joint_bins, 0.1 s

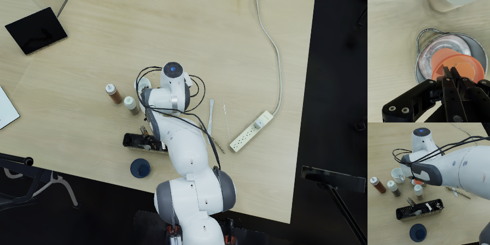R joints 16 52 3 -79 3 132 27, 695 259 84, 0 9 -100, 21 97 9, 6. Camera 286 120 1284, 25 4 -97, 16 -99 0

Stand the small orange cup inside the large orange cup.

128 129 128 129 128 129 128 0
